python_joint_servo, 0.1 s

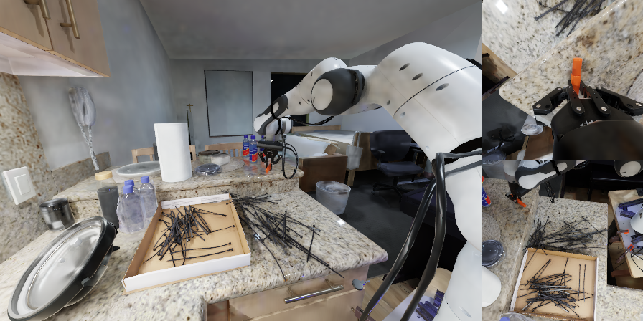R joints -5 43 -8 -72 7 124 34, 776 -138 132, 16 -2 -99, 71 69 10, 22. Camera 7 420 416, 87 -43 -25, -45 -89 -3
arm.servo_j([-0.080, 0.751, -0.138, -1.262, 0.116, 2.171, 0.587])
arm.gripper.move(0.022)

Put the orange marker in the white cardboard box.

arm.servo_j([-0.072, 0.736, -0.143, -1.270, 0.112, 2.164, 0.602])
arm.gripper.move(0.000)
